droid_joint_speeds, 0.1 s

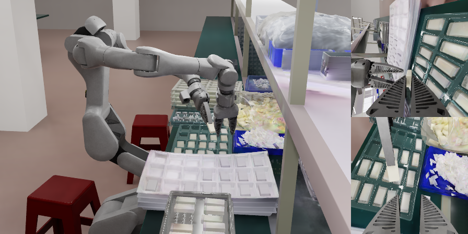R joints 10 -42 -103 -83 32 -19 63, 576 -77 123, 2 39 -92, 97 20 10, 53. L joints 66 58 29 -106 30 -39 -31, 506 11 133, 33 -81 -48, -18 45 -88, 12. Camera 523 -1769 808, -9 93 -34, 100 10 0

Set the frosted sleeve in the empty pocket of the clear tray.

[0.03, 0.80, -0.14, 0.67, -0.20, -0.98, -0.26, 0.54, 0.00, 0.00, 0.00, 0.00, 0.00, 0.00, 0.00, 0.97]
